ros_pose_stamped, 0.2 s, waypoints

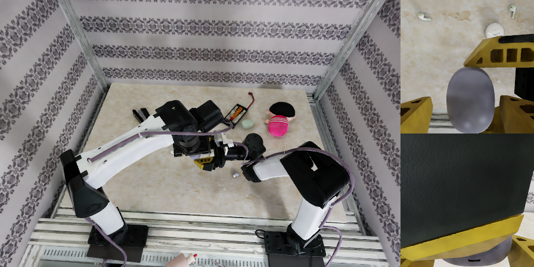R 235 43 213, -11 99 10, 99 11 1, 58. L 231 54 238, 30 -5 -95, 13 -99 10, 56. Camera -122 17 837, 57 2 -82, 5 -100 1
right_pose: {position: {x: 0.2355, y: 0.0428, z: 0.2127}, orientation: {x: -0.447, y: -0.502, z: -0.496, w: 0.549}}
right_gripper: {position: 0.0575}
left_pose: {position: {x: 0.2308, y: 0.0541, z: 0.2383}, orientation: {x: 0.985, y: 0.073, z: 0.150, w: 0.038}}
left_gripper: {position: 0.0560}

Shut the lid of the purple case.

right_pose: {position: {x: 0.2354, y: 0.0425, z: 0.2130}, orientation: {x: -0.444, y: -0.504, z: -0.495, w: 0.551}}
right_gripper: {position: 0.0509}
left_pose: {position: {x: 0.2317, y: 0.0510, z: 0.2314}, orientation: {x: 0.983, y: 0.076, z: 0.157, w: 0.054}}
left_gripper: {position: 0.0556}
